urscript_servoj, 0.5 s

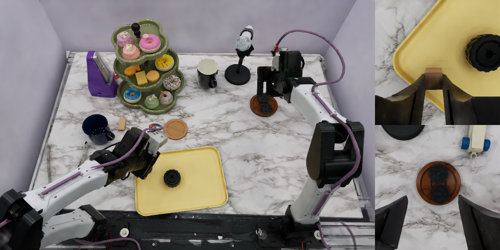R joints 3 103 80 -21 1 0, 477 -276 131, 71 4 -71, 5 -100 0, 75. L joints -37 64 32 -23 1 1, 205 152 57, 45 -35 -82, -61 -79 0, 24. Camera -165 16 955, 51 0 -86, 1 -100 0
servoj([0.0592, 1.8042, 1.3879, -0.3617, 0.0146, -0.0066]) # right
rq_move(33) # right
servoj([-0.6438, 1.1102, 0.5655, -0.4032, 0.0115, 0.0129]) # left
rq_move(185) # left

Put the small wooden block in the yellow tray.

servoj([-0.6412, 1.1160, 0.5634, -0.3440, 0.0119, 0.0145]) # left
rq_move(255) # left
